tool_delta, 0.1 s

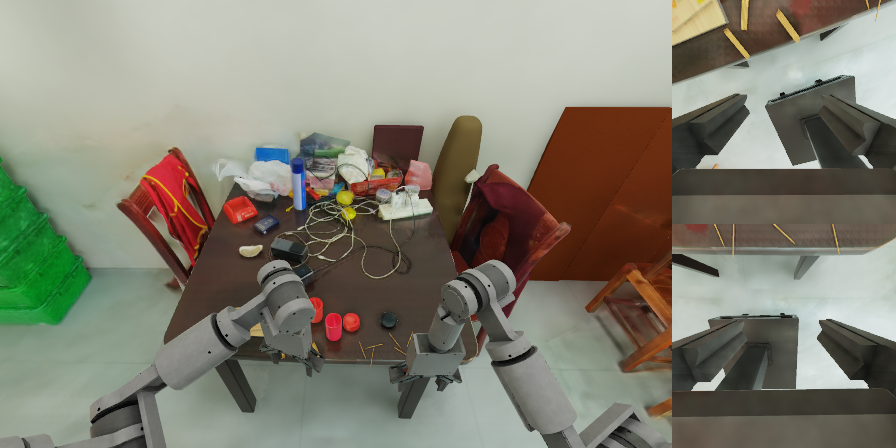R 187 769 283, 0 100 0, 100 0 1, 74. L -103 767 329, 0 100 0, 94 1 -34, 74. Base. Camera 900, 0 68 73, 100 0 0

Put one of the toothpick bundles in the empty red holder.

R500500500500500500500 L500500500 B510501500
